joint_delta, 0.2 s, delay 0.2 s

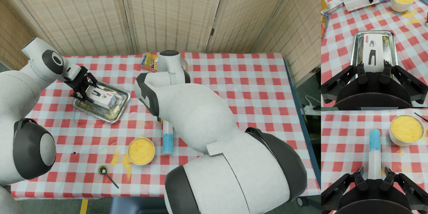R joints 26 38 -10 -101 15 114 144, 519 -59 37, -42 1 -91, 1 100 0, 70. L joints 8 48 5 -83 -29 109 97, 644 294 46, -21 -45 -87, -91 42 0, 53. Camera 231 -42 878, 38 2 -92, 0 -100 -2

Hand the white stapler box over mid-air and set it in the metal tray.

R501504502491503514499501 L502511497506499505502460
